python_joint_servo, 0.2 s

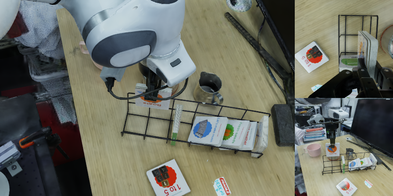R joints 6 -4 -4 -134 1 130 33, 495 18 221, -2 2 -100, 54 84 1, 17. Camera 329 -344 957, 17 42 -89, 92 -38 0
arm.servo_j([0.110, -0.067, -0.076, -2.334, 0.015, 2.276, 0.577])
arm.gripper.move(0.017)

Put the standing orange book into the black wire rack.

arm.servo_j([0.116, -0.045, -0.065, -2.374, 0.002, 2.348, 0.614])
arm.gripper.move(0.000)
